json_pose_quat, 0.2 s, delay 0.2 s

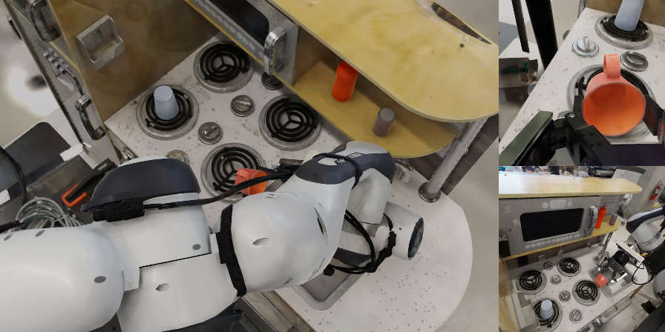R 554 -17 70, -22 85 -47, 94 32 14, 59. Camera 229 -361 1155, 29 32 -90, 74 -67 0
{"arm": {"position": [0.554, -0.017, 0.070], "rotation": [0.380, -0.471, -0.716, -0.347], "gripper": 0.059}}

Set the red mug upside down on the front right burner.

{"arm": {"position": [0.560, 0.006, 0.064], "rotation": [0.450, -0.523, -0.599, -0.407], "gripper": 0.018}}
